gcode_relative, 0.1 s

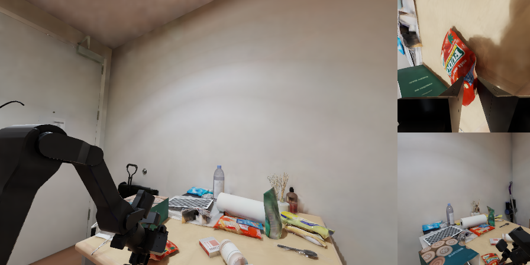R 433 62 38, 69 14 -71, -69 -17 -70, 15. Camera -38 -298 387, 92 37 10, 37 -93 3

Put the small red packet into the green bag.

G91 G1 X-2.4 Y-0.2 Z2.9 A-0.4 B0.4 C0.0 S0.0
